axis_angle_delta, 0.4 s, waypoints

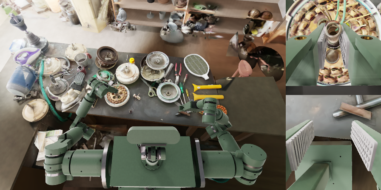R 363 -228 192, 27 15 -95, -4 -98 -17, 48. L 564 260 114, 36 -21 -91, -50 -87 1, 15. Camera -94 17 1238, 48 3 -88, 1 -100 -2

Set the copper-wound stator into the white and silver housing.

right position: 0.0 0.0 0.0; rotation: 0.75 0.60 -0.28 0.1; gripper: 4.9
left position: 0.0 0.0 -1.2; rotation: 0.45 -0.25 0.86 0.1; gripper: 0.0
